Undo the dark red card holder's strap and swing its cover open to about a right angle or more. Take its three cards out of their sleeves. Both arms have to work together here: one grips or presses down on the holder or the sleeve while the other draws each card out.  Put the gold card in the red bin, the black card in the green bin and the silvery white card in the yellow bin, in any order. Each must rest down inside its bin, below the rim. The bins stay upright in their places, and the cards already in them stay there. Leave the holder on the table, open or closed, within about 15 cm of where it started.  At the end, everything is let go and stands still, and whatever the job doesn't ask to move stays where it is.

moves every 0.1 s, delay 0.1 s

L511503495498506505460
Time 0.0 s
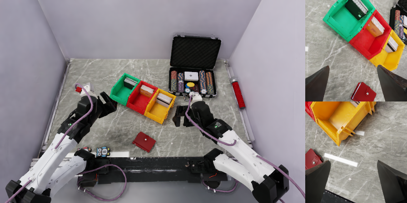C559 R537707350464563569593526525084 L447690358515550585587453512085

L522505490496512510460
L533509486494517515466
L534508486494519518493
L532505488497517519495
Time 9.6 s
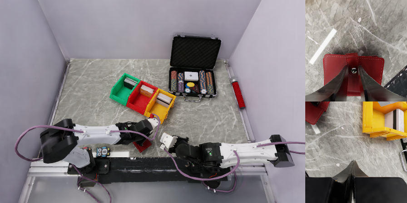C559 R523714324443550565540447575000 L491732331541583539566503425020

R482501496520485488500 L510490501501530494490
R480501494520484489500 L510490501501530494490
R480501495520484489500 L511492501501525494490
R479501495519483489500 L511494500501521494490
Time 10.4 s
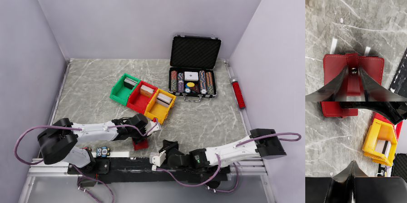C559 R513721320437549560492419558000 L491733330554582518530501405020

R475504494517480489500 L509496504500502495490
R472503493517479490500 L509494504500501496490
R469506493514481492500 L508494505500500496490
R469507494512484494500 L508495504500500496490
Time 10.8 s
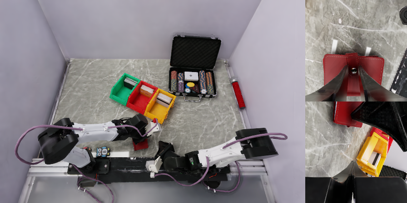C559 R507726319434550556470414542000 L492734330555582517528501404020

R471506495509488497500 L508495504500500496490
R473500496507491500500 L507495504500500497490
R475496498504494503500 L505495502
R477493499502496505500 L504496502
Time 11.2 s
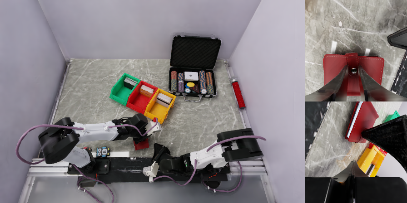C559 R502732318433553552456415530000 L493733331557580517528500404020

R477493500501498506500 L504495502
R479493500500498506500 L504495502
R479494500500499506500 L503496502
R480495500500499506500 L502497501
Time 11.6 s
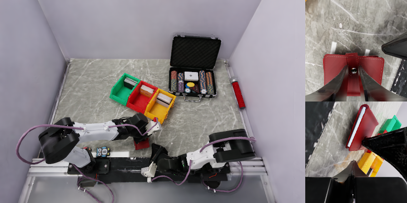C559 R499733318432553551455415528000 L493733331558580517528500404020

R481494500500499506500
R484493500500499506500
R486490500500500506500
R487489499500500506500
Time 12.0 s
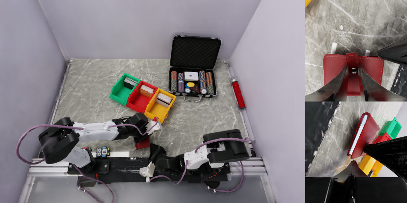C559 R498735318432552551455415528000 L494732331558580517528500404020

R489490499500500505500
R490491499500500504500
R491492499500500504500
R494495500
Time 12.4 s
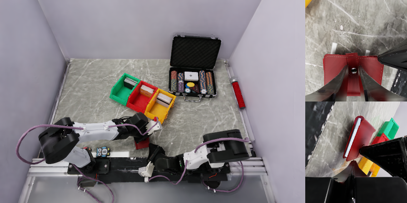C559 R495733318430550551458413528000 L494732331558580517528500404020

R498498500
hold
hold
hold
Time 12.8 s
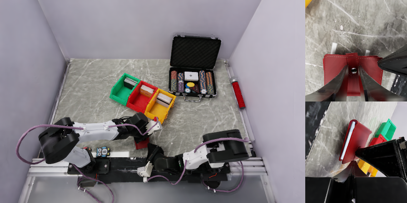C559 R494732318429549551460413528000 L494732331558580517528500404020

R497505503 L499502500
R494510505 L499504500
R492513506 L499506500
R490512505 L499507500
R489507502 L499509500
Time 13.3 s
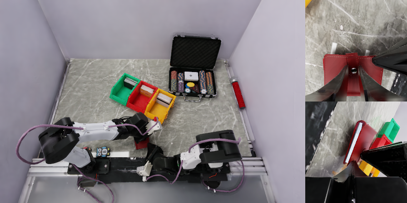C559 R494735320431550552458413528000 L494733331558580517528500404020

R491507500 L501509499
R493507499 L502506499
R495508498 L502505499
R496507498 L503503499500501497490
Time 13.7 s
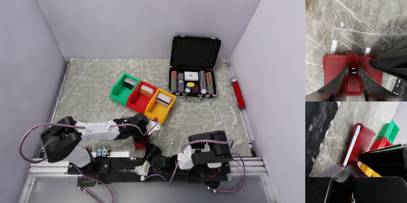C559 R492737321430548553460412527000 L493734332556581517529501404020

R497505498 L503502499500501497490
R499504498 L505500499499501503490
R500504498 L506499500497501511490
R500505498498498498500 L507497500495501517490
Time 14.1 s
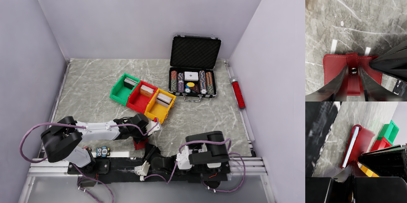C559 R491738321429547553461412527000 L493735332554582517529500404020

R500504498 L505496501494500522490
R500504498 L502496499494500524490
R500504497 L498497498494500525490
R500504497 L495499497494500527490
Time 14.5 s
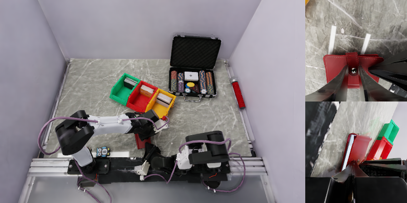C559 R491738321429547553461412527000 L497734333538592512528501404019

R500504498 L494499496494500527490
R501504498 L494499496494500527490
R500503498 L493499497494499527490
R501503498 L493499497494499527490
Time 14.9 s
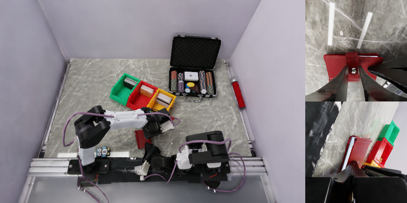C559 R491738321429548552461412527000 L498734333517598507527502404019

R501502499 L494499497494499527490
R501502499 L493499496495499520490
R501502499 L492499496497499513490
R501502499 L491499496499500507490
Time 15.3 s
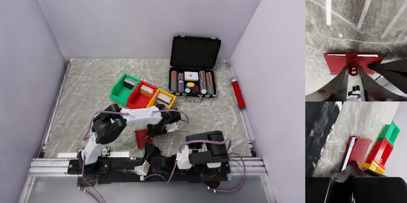C559 R491738321429548552460412527000 L499734333493600501526503404019

R501502499 L491499496499500505490
R501502499 L492499496499500505490
R501502499 L492499496499500505490
R501502500 L493500496499500505490
R501502500 L493500496499500504490
R501502500 L493500496499500504490
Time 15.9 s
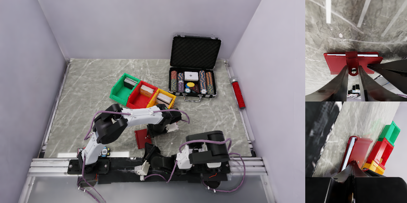C559 R491738321429548552460412527000 L499734334492600501526503404019

R501502499 L493500496499500503490
R501502500 L493500496499500503490
R501502500 L494500496499500503490
R501502500 L494500497499500503490
